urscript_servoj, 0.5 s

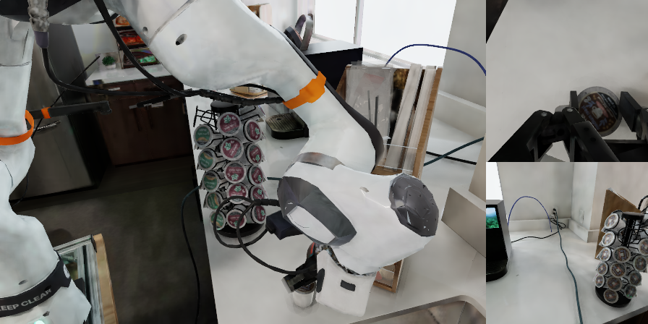R joints -17 27 -16 -119 37 118 27, 454 -183 62, -6 54 -84, 100 7 -2, 47. Camera 200 -547 572, 34 80 -48, 89 -44 -9
servoj([-0.3051, 0.4701, -0.2764, -2.0776, 0.6412, 2.0589, 0.4720])
rq_move(119)

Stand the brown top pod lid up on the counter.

servoj([-0.3115, 0.4682, -0.2685, -2.0789, 0.6519, 2.0692, 0.4640])
rq_move(149)
